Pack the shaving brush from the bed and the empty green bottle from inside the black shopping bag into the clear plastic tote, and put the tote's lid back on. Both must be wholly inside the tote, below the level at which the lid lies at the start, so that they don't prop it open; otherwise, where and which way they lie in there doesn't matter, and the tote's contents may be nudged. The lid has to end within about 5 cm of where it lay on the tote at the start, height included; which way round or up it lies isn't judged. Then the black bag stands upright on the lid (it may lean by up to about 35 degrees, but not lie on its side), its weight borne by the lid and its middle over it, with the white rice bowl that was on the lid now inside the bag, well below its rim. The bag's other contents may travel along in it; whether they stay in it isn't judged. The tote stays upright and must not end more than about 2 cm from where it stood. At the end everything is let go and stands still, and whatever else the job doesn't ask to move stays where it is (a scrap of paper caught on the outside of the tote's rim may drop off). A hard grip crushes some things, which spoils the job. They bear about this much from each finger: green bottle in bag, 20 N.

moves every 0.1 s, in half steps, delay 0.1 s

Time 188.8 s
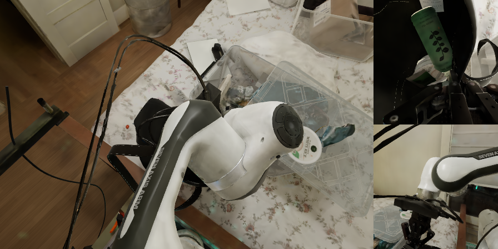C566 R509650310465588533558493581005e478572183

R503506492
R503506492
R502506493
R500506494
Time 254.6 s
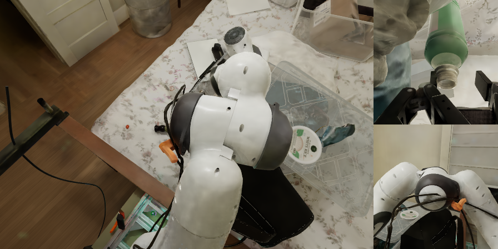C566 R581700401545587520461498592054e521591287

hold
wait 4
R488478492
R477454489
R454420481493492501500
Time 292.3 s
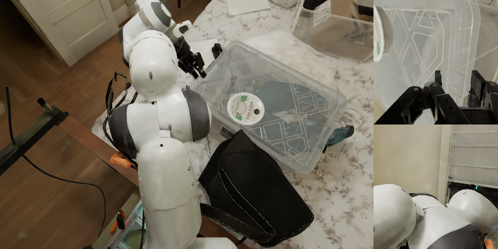C566 R518679384561568458444573539044e489606298

R470434526503502503500
R484428524507504508500
R499432523509506511500
R534440505516510521500
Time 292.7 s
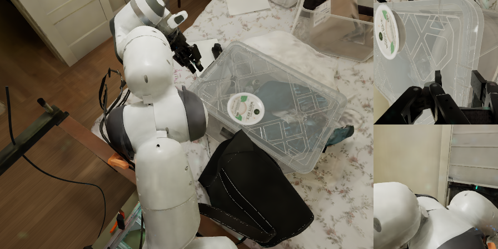C566 R515668385561568459445573539044e487606298

R562442488519516531500
R595450462528522544500
R619458441535526555500
R627474415537528558500
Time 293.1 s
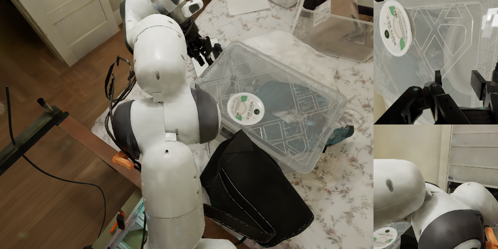C566 R523660386553575460442566547044e492600295

R623488395536528559500
R608504381535528555500
R595514374534526550500
R585522370532526546500
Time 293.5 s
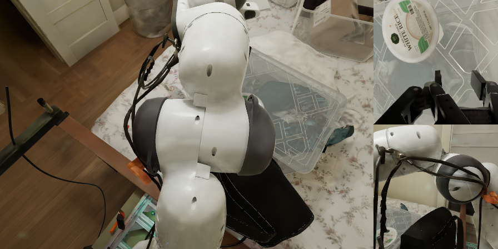C566 R550656372523592469436539567044e509578278

R581524368531526542500
R576524365531526539500
R573524364530526537500
R567520364530526535500
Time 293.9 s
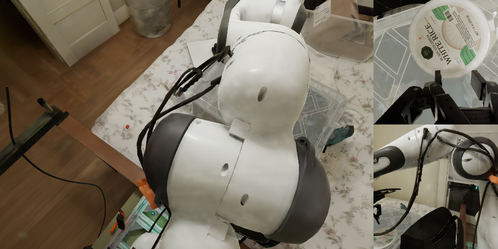C566 R566660352500597477440518578044e516567261

R564516364532526533500
R559512364531526532500
R556508363531528532500
R553508363529530530500
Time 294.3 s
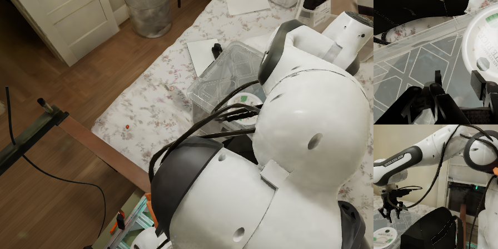C566 R578664328481597488448500585044e518562248

R551508364531530529500
R550512363529530530500
R547514363528532532500
R541526365525532534500
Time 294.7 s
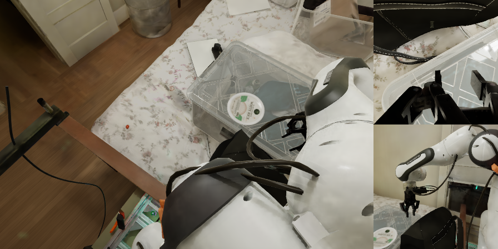C566 R587667304465594502461484591044e520560238

R540536369523532536500
R536560380520530535500
R540584391519530537500
R540610406517528538500
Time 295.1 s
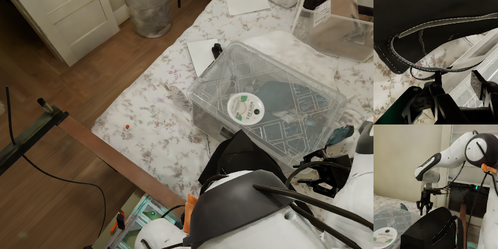C566 R592673281450585517479469593044e525562235

R541630416517528538500
R544634432517526541500
R549630444516526542500
R557612458515526545500
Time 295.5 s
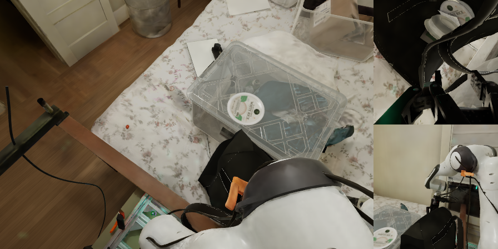C566 R592691266437571531498459591044e540569240

R560596469517526546500
R553572488518524551500
R545556503518522551500
R524544521514516541500
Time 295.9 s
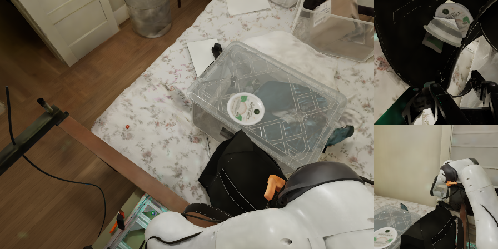C566 R594703259428555543517455587044e558583243

R508538536509512529500
R508524536505508517500
R515508532502508509500
R525498523500508503500
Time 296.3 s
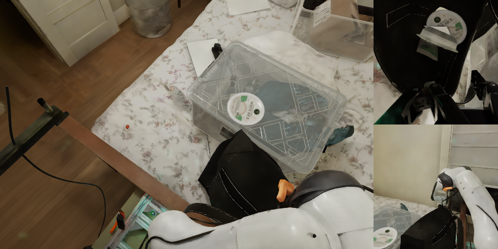C566 R592710260422538549530453583044e568596242

R530494516498508501500
R530494513498508501500
R529494515498508501500
R525496510498508501500
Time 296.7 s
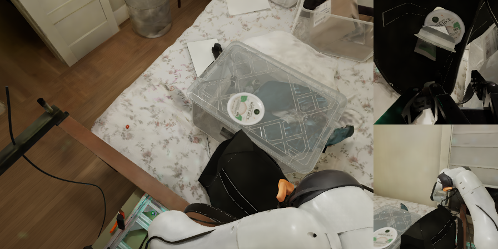C566 R593709262422537550530453583044e568596243

R517500507
R508504503
R501506502
R498506501
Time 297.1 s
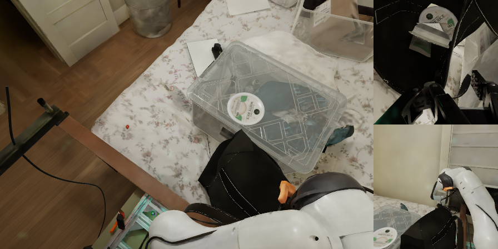C566 R595709263423538552533454582044e568596242

R498504501
hold
hold
hold
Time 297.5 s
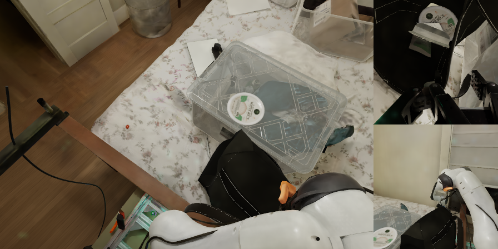C566 R595709263423537552533454582044e569597242

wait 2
R482506500
R466512501
R453518507
R441524512
R444526518
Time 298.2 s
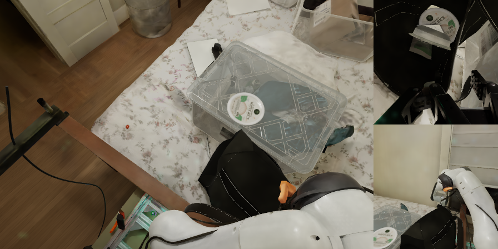C566 R593710263422535552534455582044e569597242

R448526522500498494500
R461518516502498493500
R474510510501500492500
R484506503502500490500
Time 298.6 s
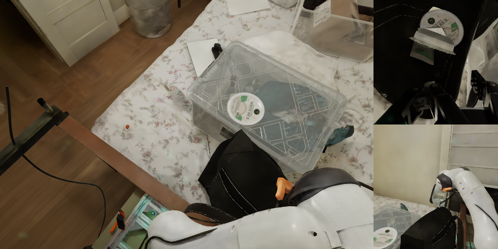C566 R587713266421534551535456583044e568597244

R489504499502502490500
R489502499502502490500
R489502499502502490500
R489500499501500492500
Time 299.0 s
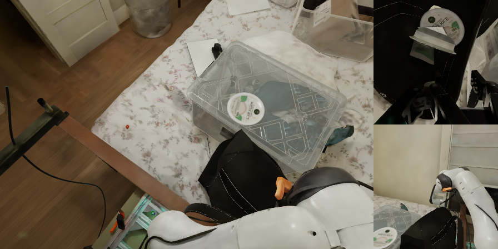C566 R587714266422535551534455582044e568597244

R490498501
R491498502
R494498500
hold
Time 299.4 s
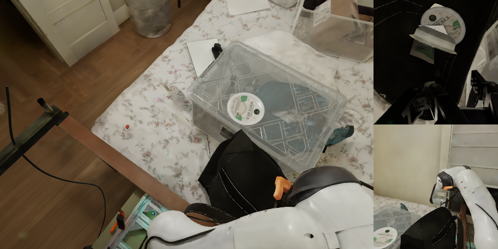C566 R585713267423537552533453582044e566594244

R500502497
R502504496
R502504496
R502504496
R502504496
R502504496
R502504496
R502504496
R502504496498500501460
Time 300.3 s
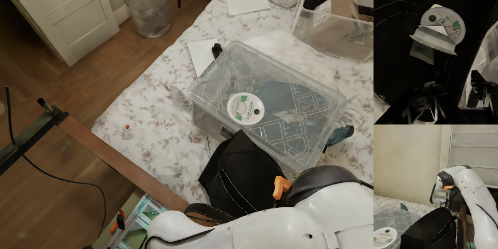C566 R585713267423537552533453582044e566594244

R502504496498500501460
R503504497498500501460
R502502499498500501470
R503500500500500500479
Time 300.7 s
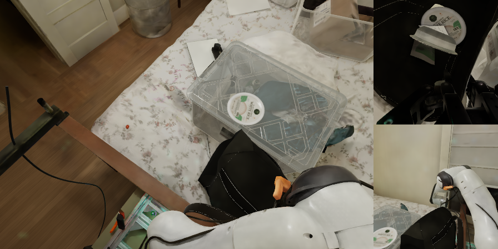C566 R585714266423537552533454582016e566594244

R503500500500498500489
R503502497500498500492
R503502497500498500494
R503504497500498500495
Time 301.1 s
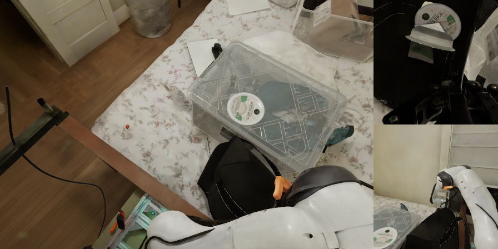C566 R585713267423537552533454582006e566594244

R503504497500498500495
R503504497
R503502497
R502502496
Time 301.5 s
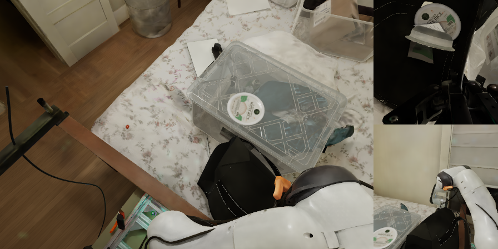C566 R585713267423537552533454582006e566594244

R502502496
R493484501495500494495
R485466508491500487495
R472438517483500478495
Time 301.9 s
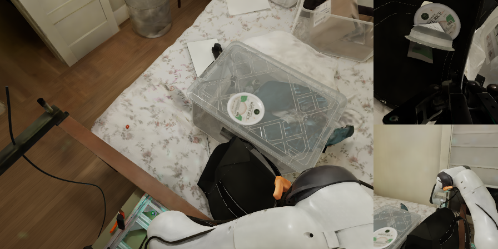C566 R585713267423537552533453582005e565593244

R457414524478500469495
R441396533474502464495
R428386536474504461495
R415386537474506461496
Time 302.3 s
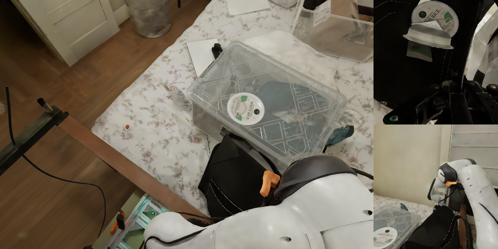C566 R584705270427550546525457587005e555582245

R407388539476508463496
R398394541477510464496
R392398544481510466496
R386406546482510468496
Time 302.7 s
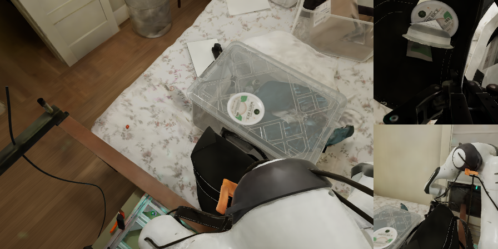C566 R578692276438570536516466593004e532565237

R381410549484510469496
R376416550484510469496
R375424551482510468496
R373432550482510468496
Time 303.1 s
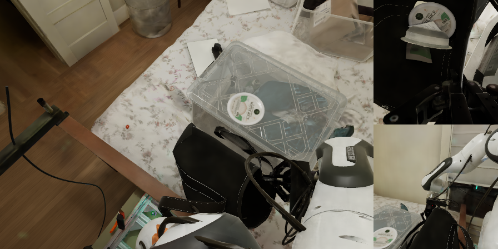C566 R568681284452583527510474596004e510558222

R372440548482510470496
R372450545482510470496
R377456544482510470496
R378464543482510470496
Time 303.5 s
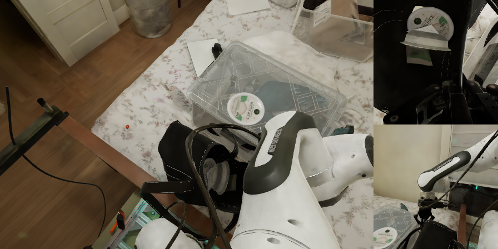C566 R554672293468593517506484599004e493558211

R382470542484510469496
R385478539484510469496
R390482538484510469496
R397486537482510470496
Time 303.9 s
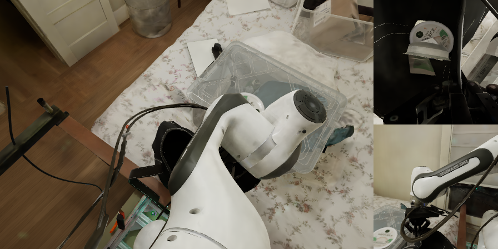C566 R539668303485599507504494600004e484561206

R403488538482510470496
R410482537483508472496
R417476538482508473496
R433460530482508476496
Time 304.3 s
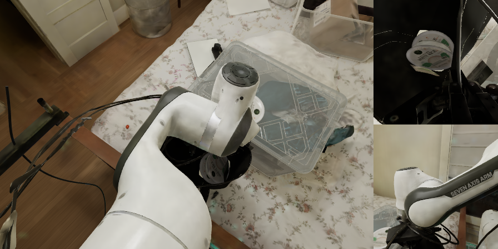C566 R526667310502600498504502600004e479562207

R448446519480508477496
R467436505480508480496
R479434497483510483496
R489450488486510491496
